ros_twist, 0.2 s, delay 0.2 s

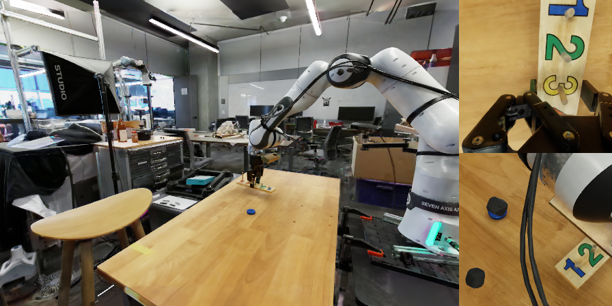R 647 -139 49, 2 1 -100, 11 99 1, 53. Camera 246 804 433, 50 -84 -20, -86 -51 0

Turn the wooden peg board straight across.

twist: {linear: {x: -0.059, y: -0.013, z: -0.002}, angular: {x: 0.00, y: 0.00, z: -0.98}}
gripper: {position: 0.014}
